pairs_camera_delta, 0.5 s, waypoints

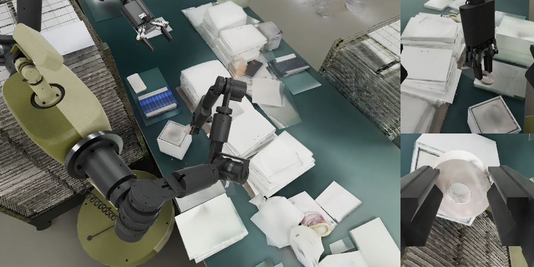R -34 -23 1177, -29 42 86, -6 89 -46, 31. L -152 -352 1034, 62 79 2, -73 58 -37, 77. Camera 1235, 0 -52 -85

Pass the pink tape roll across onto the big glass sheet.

R: position x=-24 y=-92 z=-54 rotation rx=+27.4 ry=-15.7 rz=+1.5 grip=-7 | L: position x=+0 y=+0 z=+0 grip=+1
